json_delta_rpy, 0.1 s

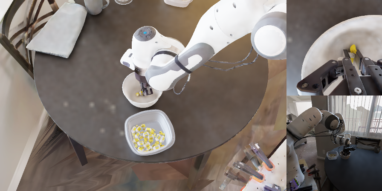R 652 103 28, 0 -2 -100, -89 45 -1, 16. Camera 163 580 1082, 38 -37 -85, -69 -72 0

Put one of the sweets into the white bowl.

{"arm": {"rotation": {"roll": 0.2, "pitch": 0.2, "yaw": 0.1}, "grip": 0.01}}
